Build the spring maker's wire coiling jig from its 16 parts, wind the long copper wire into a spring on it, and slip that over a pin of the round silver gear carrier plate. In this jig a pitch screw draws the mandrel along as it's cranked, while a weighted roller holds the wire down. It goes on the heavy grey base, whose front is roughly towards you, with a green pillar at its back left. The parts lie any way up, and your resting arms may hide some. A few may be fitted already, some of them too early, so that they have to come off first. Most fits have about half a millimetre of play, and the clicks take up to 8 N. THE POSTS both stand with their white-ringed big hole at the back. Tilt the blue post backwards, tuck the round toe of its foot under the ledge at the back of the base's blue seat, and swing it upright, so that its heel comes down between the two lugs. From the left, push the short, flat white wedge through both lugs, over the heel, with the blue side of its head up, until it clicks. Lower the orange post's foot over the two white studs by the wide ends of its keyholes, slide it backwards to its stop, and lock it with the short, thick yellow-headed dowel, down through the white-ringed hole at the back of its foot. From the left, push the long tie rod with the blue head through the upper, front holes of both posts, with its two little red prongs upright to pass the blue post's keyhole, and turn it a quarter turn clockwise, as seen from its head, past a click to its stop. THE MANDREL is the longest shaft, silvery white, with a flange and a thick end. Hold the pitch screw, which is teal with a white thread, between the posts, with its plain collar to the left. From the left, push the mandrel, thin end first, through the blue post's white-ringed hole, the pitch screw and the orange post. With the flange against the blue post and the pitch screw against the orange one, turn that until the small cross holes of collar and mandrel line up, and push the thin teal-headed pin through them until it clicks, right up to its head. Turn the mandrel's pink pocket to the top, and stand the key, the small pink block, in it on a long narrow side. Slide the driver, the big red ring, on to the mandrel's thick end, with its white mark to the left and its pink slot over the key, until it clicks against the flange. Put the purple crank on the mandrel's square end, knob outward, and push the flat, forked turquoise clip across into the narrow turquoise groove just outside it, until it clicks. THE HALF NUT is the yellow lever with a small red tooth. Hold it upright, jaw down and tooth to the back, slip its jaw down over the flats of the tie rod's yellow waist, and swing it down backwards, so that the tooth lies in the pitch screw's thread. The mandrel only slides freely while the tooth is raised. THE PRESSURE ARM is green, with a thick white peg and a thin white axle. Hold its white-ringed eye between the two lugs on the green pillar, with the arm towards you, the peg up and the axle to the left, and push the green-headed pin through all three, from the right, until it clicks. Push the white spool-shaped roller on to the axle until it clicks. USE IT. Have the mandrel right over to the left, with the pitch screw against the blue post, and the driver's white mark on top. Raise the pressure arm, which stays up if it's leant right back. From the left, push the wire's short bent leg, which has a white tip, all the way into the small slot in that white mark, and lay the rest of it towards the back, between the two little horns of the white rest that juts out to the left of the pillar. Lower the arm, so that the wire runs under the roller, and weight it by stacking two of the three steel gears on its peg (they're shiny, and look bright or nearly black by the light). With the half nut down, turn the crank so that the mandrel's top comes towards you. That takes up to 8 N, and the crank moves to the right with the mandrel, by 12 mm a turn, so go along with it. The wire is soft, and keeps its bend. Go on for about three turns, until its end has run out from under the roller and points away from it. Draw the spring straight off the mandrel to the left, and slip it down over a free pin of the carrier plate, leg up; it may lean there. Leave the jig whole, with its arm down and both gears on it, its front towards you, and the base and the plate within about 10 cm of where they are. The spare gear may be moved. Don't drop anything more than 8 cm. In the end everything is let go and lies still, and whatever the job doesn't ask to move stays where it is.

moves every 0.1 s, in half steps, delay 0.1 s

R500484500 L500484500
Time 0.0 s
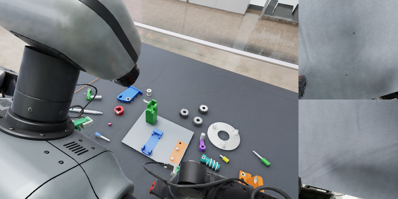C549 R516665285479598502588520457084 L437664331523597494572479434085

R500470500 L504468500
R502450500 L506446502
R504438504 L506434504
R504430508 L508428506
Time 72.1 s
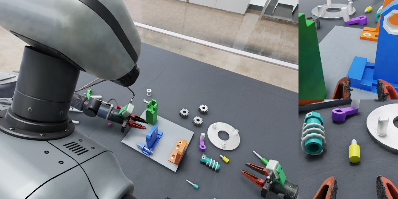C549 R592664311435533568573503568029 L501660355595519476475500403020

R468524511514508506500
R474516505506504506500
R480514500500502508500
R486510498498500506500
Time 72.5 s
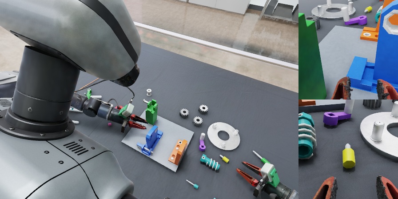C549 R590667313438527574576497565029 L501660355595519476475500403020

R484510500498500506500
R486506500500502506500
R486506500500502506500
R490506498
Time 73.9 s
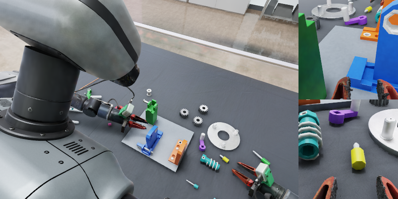C549 R587669314437527573575499566029 L501660355595519476475500403020

R467506545502492498500
R467502541504494500500
R479500527
R488500520
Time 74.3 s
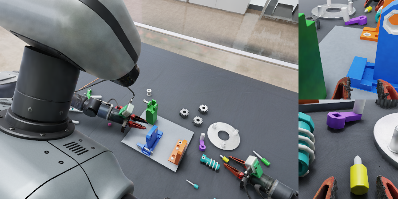C549 R582672320434528570572498569029 L501660355595519476475500403020

R494498512
R498496508
R502496506500500500470
R504496504500500500470
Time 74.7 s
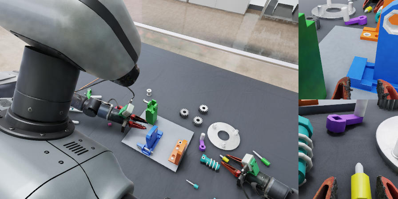C549 R580672322434527570572498569023 L501660355595519476475500403020

R502496504500500500483
R502496504500500498487
R504496504500500498487
R504496502500500500487
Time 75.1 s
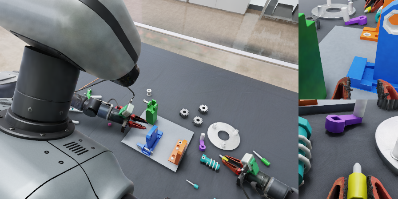C549 R580672323434528569572498570013 L501660355595519476475500403020

R502498500
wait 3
R502484498
R504468496
R506460496492506498490
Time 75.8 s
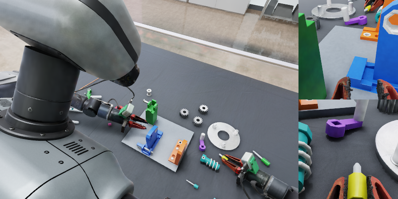C549 R579670323433527569571499570013 L501660355595519476475500403020

R508460498484512496490
R496456502474516493490
R488454504466522491490
R484456508470520491490
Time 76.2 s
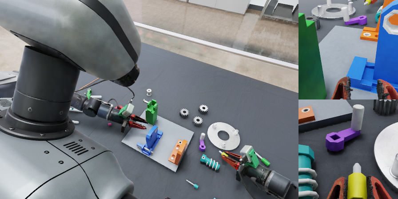C549 R577664324440539569578509562013 L501660355595519476475500403020

R486460508474518491490
R486472508478514491490
R484474510484510492490
R486480510486510494490
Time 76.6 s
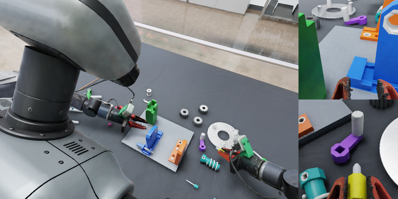C549 R573660326449554567585518550013 L501660355595519476475500403020

R486482512486510494490
R482486510486508496490
R476486511486506496490
R472488511480508496490
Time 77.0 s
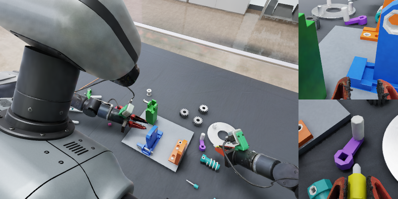C549 R570657327457564563590522538013 L501660355595519476475500403020

R470486515478510493490
R459482523474514491490
R451482527468516493490
R433480534458522491490
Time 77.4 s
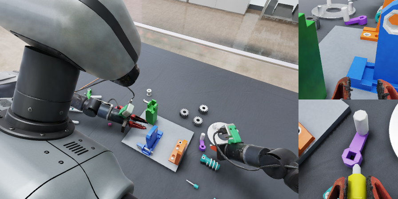C549 R565656328467578553594526521013 L501660355595519476475500403020

R421478542448528491490
R403478552442528491490
R397484553438530492490
R399496554440526495490
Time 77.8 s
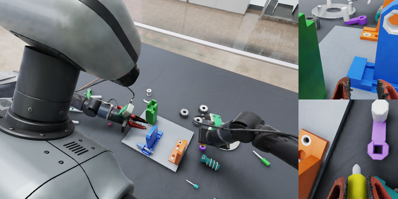C549 R556655331480594528596524488013 L501660355595519476475500403020

R403506550442524495490
R421518536450522495490
R433528524458516497490
R456530513470512499490
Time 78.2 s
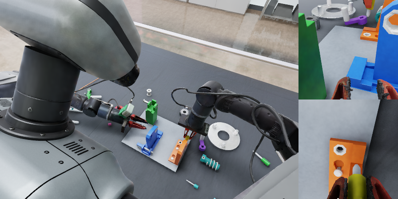C549 R541657338487598488590507457013 L501660355595519476475500403020

R472532503480508500490
R482520498490502502490
R490512494
R494506496
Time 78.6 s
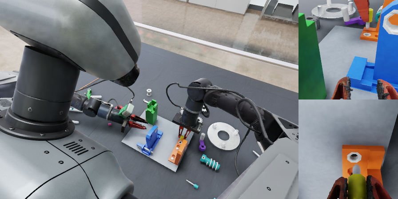C549 R538660340487597478587501451013 L501660355595519476475500403020

R496504496
R494504496
R494504496
R494504496
R498502498
hold
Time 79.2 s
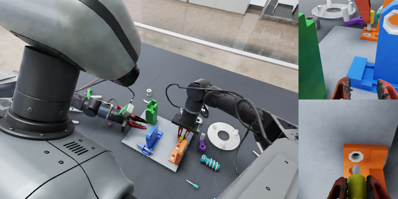C549 R537661339486596478587501451013 L501660355595519476475500403020

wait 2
R502506504500502496490
R504510506500502494490
R502510506
R500504502
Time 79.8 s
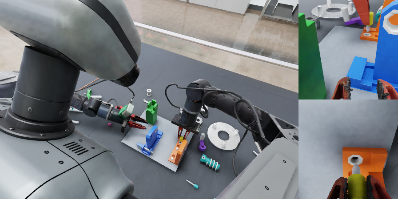C549 R537662340488597477587499451013 L501660355595519476475500403020

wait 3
R500502502
R500502504502500502490
R498506502
R500510502
R502512500
R500512500
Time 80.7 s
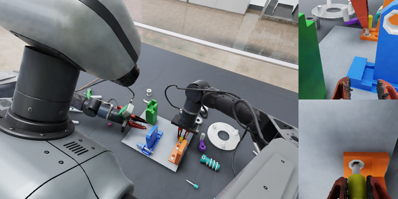C549 R537663340488597477587499451013 L501660355595519476475500403020

R498506502
R500504502
hold
hold
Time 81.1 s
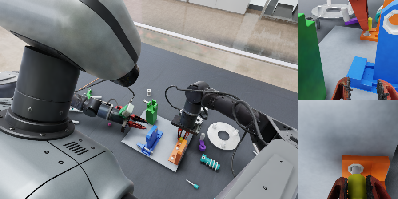C549 R537664340488597477587499451013 L501660355595519476475500403020

R498512502
R498522502502498500490
R498522500
R498514500
R498510498
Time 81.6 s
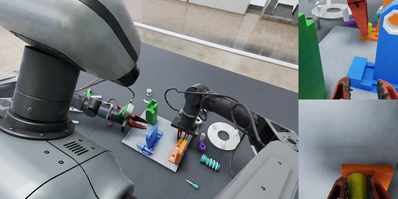C549 R537667340488597478588499452013 L501660355595519476475500403020

R498514496500502500490
R498512498
R498512498
R498512498
R498512498
R498512498
R498512498
R498512498
R498512498
R498512498
R498512498
R500504498 L482500504498500500515
R502494500 L466500505496498498515
R502494500500500500514 L434502510498496498509
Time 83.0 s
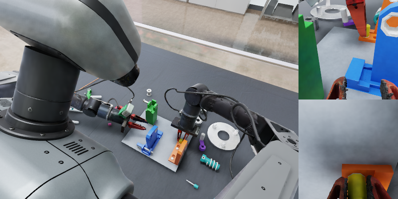C549 R537667340488597478588499452013 L500659354595518475475499403029

R502496500500500500508 L408506516494492502500
R502498502500502500505 L379508521494488504500
L361510527494486506500
R506480504 L351510528494486506500
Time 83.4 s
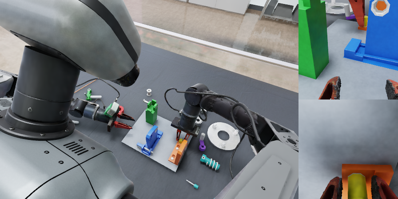C549 R537667340488597477588499452021 L483660357596516479480496402034

R508464506 L351508528496486508500
R512454512504496498500 L351510526498488510500
R514454512506490496500 L351510528498488510500
R512460512518476494500 L351510528500488510500
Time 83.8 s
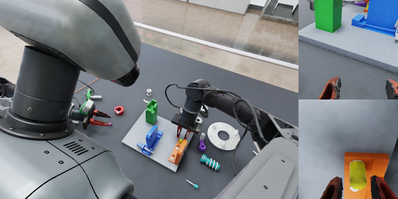C549 R537662341488597478588500453020 L457660361597518486488492401034

R510466512530462493500 L349512528500488512500
R506468506540448493500 L351510526502490512500
R502468500544440491500 L351508526504492514500
R498470492544438491500 L351508524504494514500
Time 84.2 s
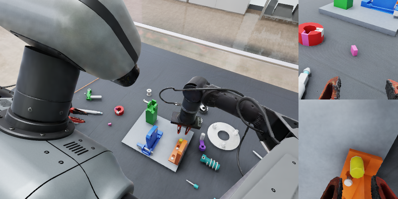C549 R537656343497600497598502482020 L430661366597523493495491401034

R494474486544436491500 L351508524504496514500
R490478480544436489500 L353510522502498514500
R485482472544438489500 L355510522502500514500
R479486465544438487500 L363512519502502512500
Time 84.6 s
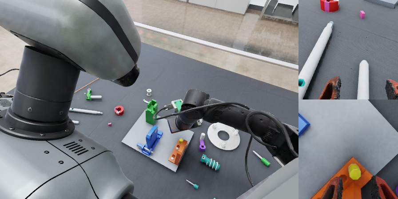C549 R534649342499596529595492529020 L403663370595529495497492400034

R477488461544440485500 L370514517502504510500
R471492455544442483500 L390516513502508506500
R465494449546444481500 L408516512500510506500
R457498439547448477500 L448518507498510498500
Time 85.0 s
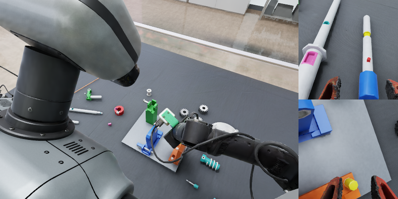C549 R528644338491580559571463560020 L379664374593535492494493400034

R454502431545452473500 L472516507498510494500
R442504423543456467500 L500516500496508492500
R436504418543460465500 L516514498498508490500
R422504412541466465500 L516508498498504492500
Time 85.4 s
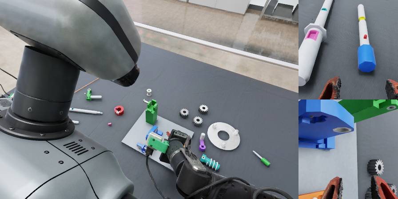C549 R519639329484555582533425557020 L373667374594531486488492401034

R420504410539472463500 L510504502
R422506414527482469500 L504500502
R430508422519490474500
R443498445512494488500
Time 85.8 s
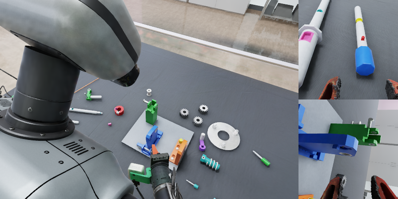C549 R507637316483535592499406535020 L375668374594529484486491401034

R457496461504496498500
R477498479
R486500492
R494498498
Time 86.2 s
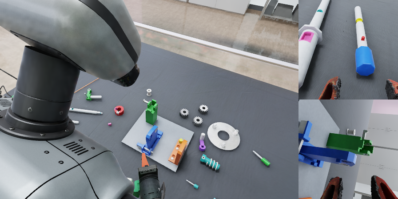C549 R501636310482532593494405532020 L375668374594529484486491401034

hold
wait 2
L514504496504498500500
L528510491508496500500
L546512487508498500500
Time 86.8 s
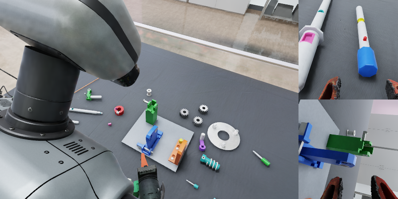C549 R501636310482532593494405532020 L377668374595529486487494401034

L552512489506498500500
L544508493
L534506495
L518502496
